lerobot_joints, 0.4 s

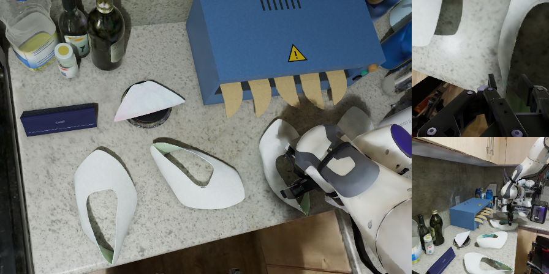R joints -14 21 -16 -131 19 138 108, 418 -225 66, -11 21 -97, 43 -87 -24, 33. Camera 301 203 953, 27 -23 -94, -6 -97 22
{"j1.pos": -13.8, "j2.pos": 20.6, "j3.pos": -16.5, "j4.pos": -130.7, "j5.pos": 18.5, "j6.pos": 137.7, "j7.pos": 107.8, "grip.pos": 37}

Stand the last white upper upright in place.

{"j1.pos": -10.6, "j2.pos": 12.6, "j3.pos": -15.9, "j4.pos": -133.8, "j5.pos": 14.2, "j6.pos": 136.8, "j7.pos": 107.8, "grip.pos": 36}
